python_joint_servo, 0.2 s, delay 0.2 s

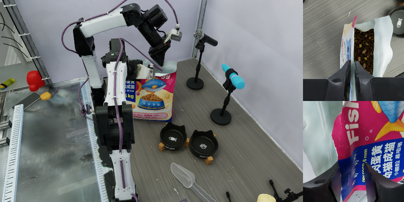R joints 75 112 116 -53 25 100, 170 194 274, 56 48 -68, -33 -62 -71, 35. L joints -18 87 103 -69 9 5, 319 175 305, 52 -34 -79, -47 -88 7, 4. Camera 8 -529 843, 24 65 -72, 94 -34 0
right.servo_j([1.312, 1.955, 2.030, -0.925, 0.444, 1.748])
right.gripper.move(0.035)
left.servo_j([-0.322, 1.510, 1.800, -1.203, 0.152, 0.091])
left.gripper.move(0.004)

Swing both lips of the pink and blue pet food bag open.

right.servo_j([1.313, 1.937, 2.024, -0.919, 0.449, 1.734])
right.gripper.move(0.026)
left.servo_j([-0.325, 1.504, 1.791, -1.201, 0.147, 0.083])
left.gripper.move(0.001)
